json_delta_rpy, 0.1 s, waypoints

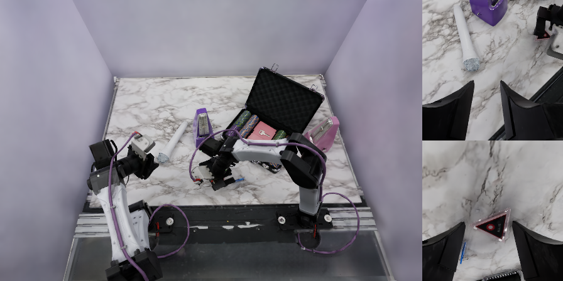R 175 17 17, -17 28 -94, 88 48 -1, 73. L 185 263 179, 63 -57 -53, -67 -74 0, 39. Camera -171 60 941, 50 -1 -87, -2 -100 0

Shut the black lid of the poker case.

{"right": {"position": {"x": 0.0, "y": 0.0, "z": 20.0}, "rotation": {"roll": 1.7, "pitch": 1.0, "yaw": 0.6}, "grip": 0.88}, "left": {"position": {"x": -0.6, "y": -1.0, "z": 0.6}, "rotation": {"roll": 0.1, "pitch": 0.7, "yaw": 0.2}}}
